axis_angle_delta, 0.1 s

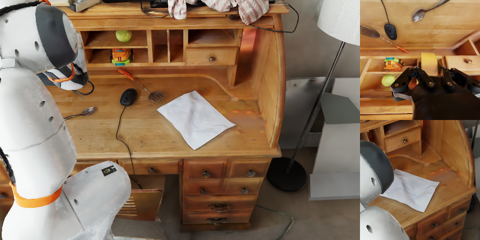R 639 264 240, 70 8 -71, -10 99 1, 48. Camera -277 -248 957, 68 6 -73, 9 -100 0

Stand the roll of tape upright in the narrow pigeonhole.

position: 3.4 0.8 -0.7; rotation: -0.47 0.48 0.74 0.7; gripper: 0.9
